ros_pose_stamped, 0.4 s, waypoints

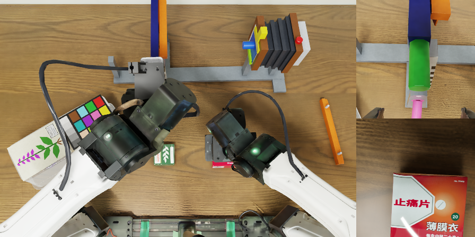R 221 -103 105, 36 6 -93, 6 -100 -5, 83. L 286 78 308, 76 0 -65, 3 -100 4, 41. Camera 22 31 890, 33 -1 -94, 0 -100 1
right_pose: {position: {x: 0.2212, y: -0.1031, z: 0.1048}, orientation: {x: -0.982, y: -0.023, z: -0.183, w: 0.027}}
right_gripper: {position: 0.0833}
left_pose: {position: {x: 0.2856, y: 0.0783, z: 0.3076}, orientation: {x: 0.908, y: 0.021, z: 0.419, w: 0.010}}
left_gripper: {position: 0.0409}

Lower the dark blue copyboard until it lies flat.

right_pose: {position: {x: 0.2361, y: -0.0553, z: 0.1077}, orientation: {x: -0.942, y: -0.009, z: -0.336, w: 0.002}}
right_gripper: {position: 0.0730}
left_pose: {position: {x: 0.2856, y: 0.0782, z: 0.3075}, orientation: {x: 0.908, y: 0.020, z: 0.418, w: 0.009}}
left_gripper: {position: 0.0398}
